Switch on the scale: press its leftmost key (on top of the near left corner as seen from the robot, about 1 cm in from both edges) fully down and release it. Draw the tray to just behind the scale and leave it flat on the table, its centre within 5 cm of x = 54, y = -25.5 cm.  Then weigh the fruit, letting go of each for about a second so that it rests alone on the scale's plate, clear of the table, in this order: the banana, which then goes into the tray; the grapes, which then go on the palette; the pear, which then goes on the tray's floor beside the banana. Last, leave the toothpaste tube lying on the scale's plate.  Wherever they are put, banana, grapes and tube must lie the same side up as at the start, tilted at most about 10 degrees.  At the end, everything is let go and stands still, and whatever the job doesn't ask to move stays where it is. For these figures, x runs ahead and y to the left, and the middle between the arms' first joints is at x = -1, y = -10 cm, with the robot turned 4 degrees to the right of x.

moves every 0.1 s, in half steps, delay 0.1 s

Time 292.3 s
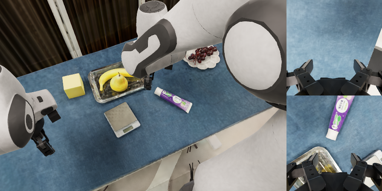C559 R507679373500600499478499402068e547540295 L420670308500600495560496420085e450537221

R535508492502518501500
R525506494500516500500
R523506493500518500500
R533510491500518500500
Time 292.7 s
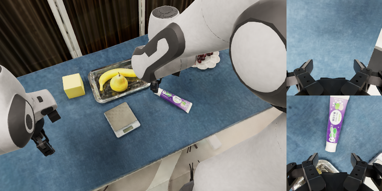C559 R514680371500600499466499406068e548539293 L420670308500600495560496420085e450537221

R527506495502514501500
R510502498502506501500
R507502499502506501500
R512502499500506500500
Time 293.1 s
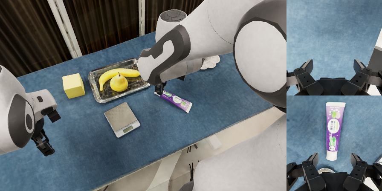C559 R518681370500600499458499409068e549539292 L420670308500600495560496420085e450537221

R515504496500506500500
R514502498501506498500
R512502499503508499500
R514504498502506501500
